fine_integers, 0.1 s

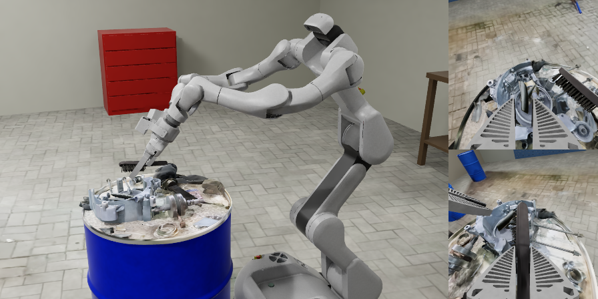R 682 -151 139, 59 41 -70, 40 -90 -19, 26. L 758 3 162, 55 -19 -81, -42 -90 -7, 33. Camera 1021 1686 865, -32 -88 -34, -94 34 0
68227,-15150,13861,-25849,-4427,-10060,2570,75800,253,16199,28495,-6627,9446,3282

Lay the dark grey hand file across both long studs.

70873,-17099,13274,-25855,-2193,-9452,2412,75806,247,16207,28494,-6622,9431,3404
